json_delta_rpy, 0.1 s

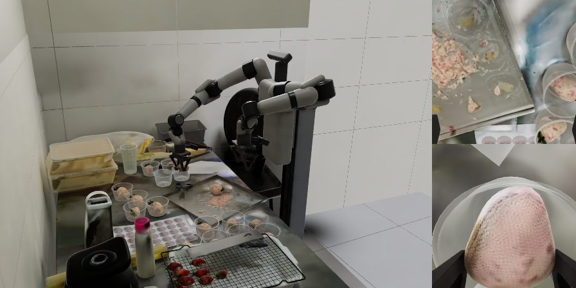R 460 -143 65, -1 -1 -100, -37 93 0, 56. L 310 289 233, 1 0 -100, 0 100 0, 89. Camera 941 1622 858, -34 -88 -34, -93 36 0

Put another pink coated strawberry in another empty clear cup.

{"right": {"position": {"x": -0.8, "y": 0.1, "z": -3.3}, "grip": 0.60}}
